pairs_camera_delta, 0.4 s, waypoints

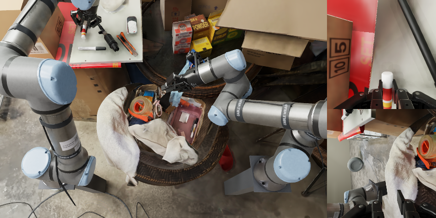R 11 -84 987, -81 29 51, 58 29 76, 29. L -373 -373 1112, -41 46 79, 90 5 44, 19. Camera 1137, -1 -40 -92

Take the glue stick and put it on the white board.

R: grip=-1 | L: position x=+0 y=+4 z=+9 rotation rx=-0.1 ry=+0.0 rz=+0.1 grip=-19
